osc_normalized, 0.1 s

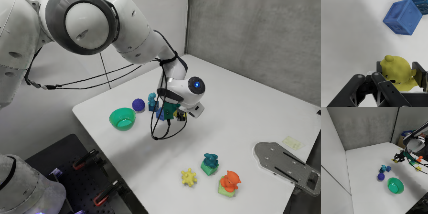R 667 2 111, 24 43 -87, 57 67 49, 51. Camera 169 -393 737, 50 54 -68, 72 -70 -2

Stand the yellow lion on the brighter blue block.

[-0.011, 0.059, 0.028, 0.138, 0.112, -0.079, 0.75]
